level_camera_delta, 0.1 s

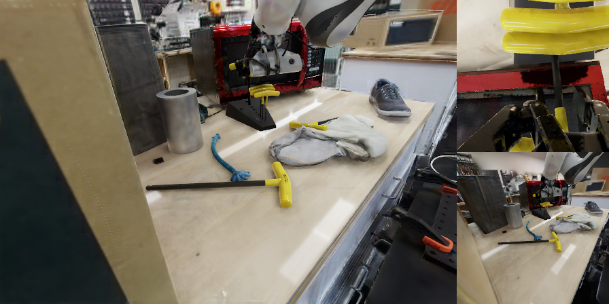R 65 158 759, -16 73 66, -97 -1 -23, 36. Camera 292, -3 49 87, 100 7 0

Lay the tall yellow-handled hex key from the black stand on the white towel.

R495509506500499499495
